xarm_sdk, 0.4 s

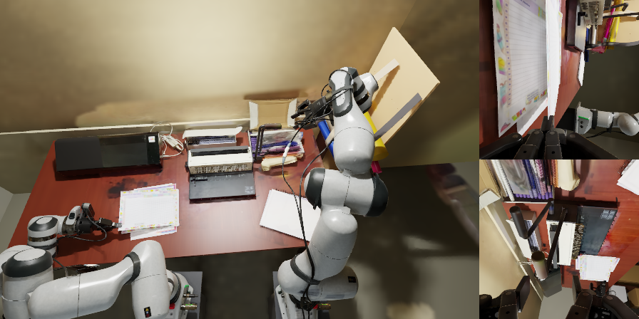R 650 -274 396, 3 71 -70, -99 -7 -12, 54. L 275 559 67, 8 -96 -26, 7 -26 96, 2. Camera -115 -10 1234, 55 -1 -83, -1 -100 1
right.set_servo_cartesian([649.6, -274.1, 396.3, -170.1, 44.5, -78.7])
right.set_gripper_position(516)
left.set_servo_cartesian([275.2, 558.8, 67.2, 105.2, 2.4, 5.5])
left.set_gripper_position(18)

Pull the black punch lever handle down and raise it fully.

right.set_servo_cartesian([649.6, -274.1, 396.2, -170.1, 44.6, -78.8])
right.set_gripper_position(515)
left.set_servo_cartesian([278.7, 564.5, 46.2, 113.9, -0.1, 4.7])
left.set_gripper_position(0)
